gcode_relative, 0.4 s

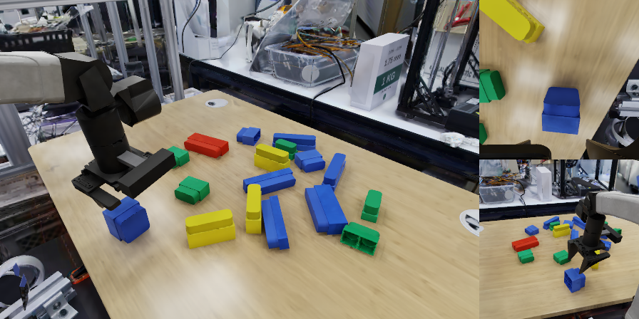R 266 129 111, 7 10 -99, -92 -37 -10, 74. Camera 224 -397 468, 45 71 -54, 83 -55 -4

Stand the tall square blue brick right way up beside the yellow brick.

G91 G1 X-0.7 Y1.4 Z-13.8 A4.5 B1.7 C1.4 S74.0
